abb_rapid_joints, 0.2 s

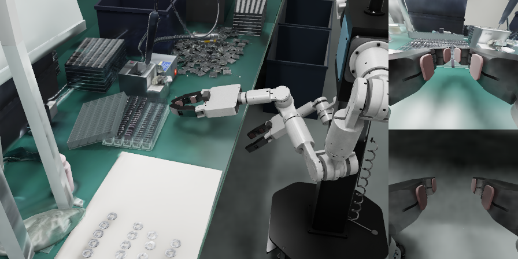R joints 77 -105 105 58 -59 8 -144, 410 -438 -418, 74 0 -67, 0 -100 0, 101. L joints -93 -105 156 -90 70 69 -72, 707 58 90, 96 -4 -27, -2 -100 5, 21. Torso joints 189. Base. Camera 300 1678 1165, 16 -80 -58, -98 -19 0
T_ROB_R: MoveAbsJ [77.4,-104.8,105.3,57.5,-59.0,7.6,-143.7], vmax, fine, tool0;
T_ROB_R: g_MoveTo 101.0;
T_ROB_L: MoveAbsJ [-93.1,-105.4,155.6,-89.6,70.0,69.4,-72.1], vmax, fine, tool0;
T_ROB_L: g_MoveTo 20.7;
Set_torso [189.4];
Set_base [0.0,0.0,0.0];

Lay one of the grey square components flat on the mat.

T_ROB_L: MoveAbsJ [-92.6,-105.5,155.6,-88.7,70.4,69.0,-73.3], vmax, fine, tool0;
T_ROB_L: g_MoveTo 20.2;
